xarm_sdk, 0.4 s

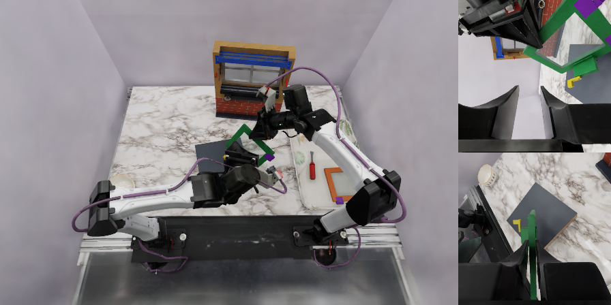R 304 -48 253, 28 80 -53, 76 -52 -39, 10. L 221 12 288, 89 -34 -30, -34 -6 -94, 35. Camera -167 47 949, 50 -1 -87, -2 -100 0
right.set_servo_cartesian([303.9, -47.6, 252.9, -144.0, -49.0, 27.0])
right.set_gripper_position(100)
left.set_servo_cartesian([221.2, 11.7, 288.5, -107.7, -9.7, -107.9])
left.set_gripper_position(355)

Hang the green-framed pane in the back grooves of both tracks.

right.set_servo_cartesian([309.9, -50.2, 301.3, -110.8, -63.3, -9.5])
right.set_gripper_position(0)
left.set_servo_cartesian([242.9, 33.1, 276.8, -119.8, -22.8, -97.4])
left.set_gripper_position(345)
